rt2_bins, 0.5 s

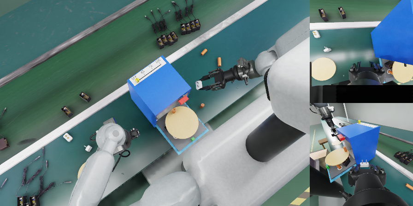R 293 -175 156, 39 65 -65, 82 -56 -7, 42. L 279 214 135, 6 -24 -97, -13 -96 23, 43. Camera 89 247 1242, 22 -18 -96, -58 -81 1

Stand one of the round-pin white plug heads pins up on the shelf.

0 104 153 137 151 102 123 167 147 173 117 141 145 160 129
